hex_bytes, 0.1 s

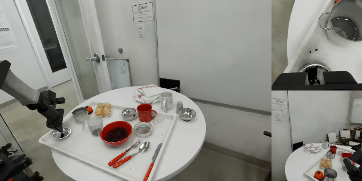R -485 518 665, -3 87 49, 100 1 5, 2. Camera 560, -5 43 90, 99 12 0

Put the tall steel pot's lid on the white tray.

7F4801811800800800FFF
